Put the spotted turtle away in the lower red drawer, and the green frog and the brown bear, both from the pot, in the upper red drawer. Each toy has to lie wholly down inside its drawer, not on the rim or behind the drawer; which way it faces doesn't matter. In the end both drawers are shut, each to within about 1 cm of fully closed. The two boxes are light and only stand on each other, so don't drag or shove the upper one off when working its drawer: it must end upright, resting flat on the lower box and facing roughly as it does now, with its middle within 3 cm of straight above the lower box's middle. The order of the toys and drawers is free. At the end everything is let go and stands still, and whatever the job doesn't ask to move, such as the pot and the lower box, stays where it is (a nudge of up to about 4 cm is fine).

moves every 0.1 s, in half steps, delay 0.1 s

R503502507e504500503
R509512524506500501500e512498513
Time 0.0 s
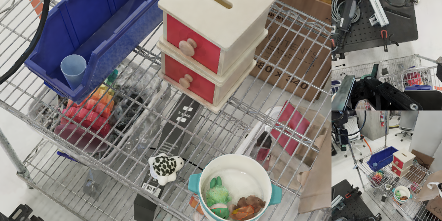C561 R436621326481597486427496568088e409538223

R523524549512500502500e526498525
R539540581519500506500e540498545
R554560607525500507500e555498564
R570578628529500506500e563502584
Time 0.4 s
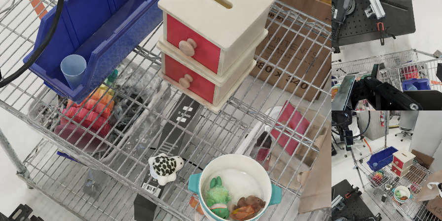C561 R440624332481598492427491568088e411538226

R586594641532502502500e568508601
R601608648533504498500e567516615
R616618647532504492500e563524627
R631624640530504483500e555534635
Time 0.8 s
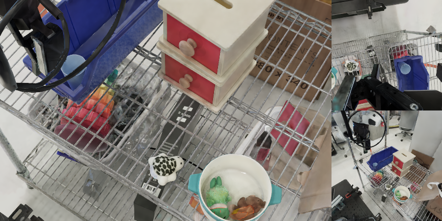C561 R453638351482598509429480567088e420539238

R644626628527506475500e546544638
R651622613525504466500e532552637
R652612597522504460500e519556632
R652596579519500457500e506560624
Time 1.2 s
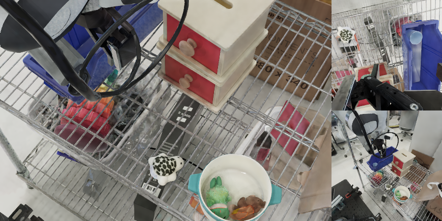C561 R472655366493597523429479567088e426543254

R644576565515498454500e498560612
R632556553513496454500e493558598
R612536543511496457500e488552581
R587522534507496465500e488544563
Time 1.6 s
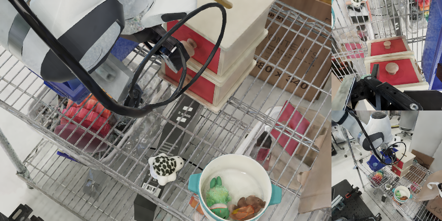C561 R496670375518593531426492567088e427552271

R560508526505496474500e489532545
R537498522503496484500e493520527
R519494516504496493500
R512490513
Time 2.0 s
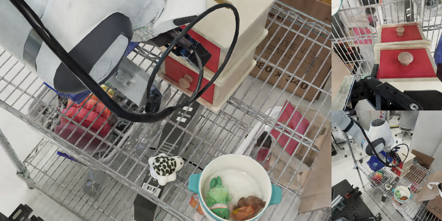C561 R504673377528590533425500566088e426556278

R508490510
R509492508
R507494507
R507496505
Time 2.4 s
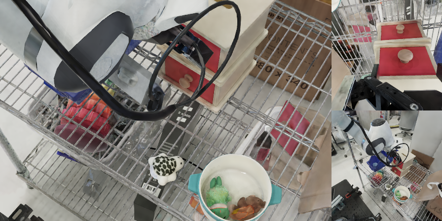C561 R504673378529590534424500565088e426557278

R505498505
R504500503
hold
hold
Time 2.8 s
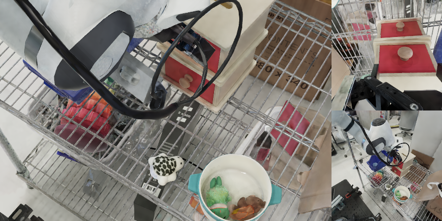C561 R505672379529589535424500565088e426557278

hold
hold
hold
hold
R500526510498502502467
